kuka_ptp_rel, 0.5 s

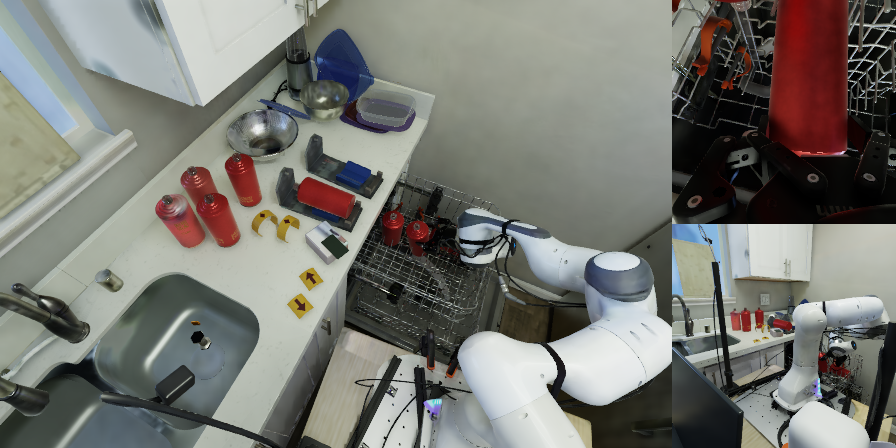R joints -40 82 52 -110 16 172 -134, 266 -577 -213, 80 -16 -58, 2 97 -23, 81. Camera 249 197 878, 25 -50 -83, -89 -45 0

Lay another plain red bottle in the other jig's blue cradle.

PTP_REL {A1 -2.93, A2 -6.73, A3 3.33, A4 -7.37, A5 2.20, A6 1.45, A7 1.95}
GRIP(60.1)
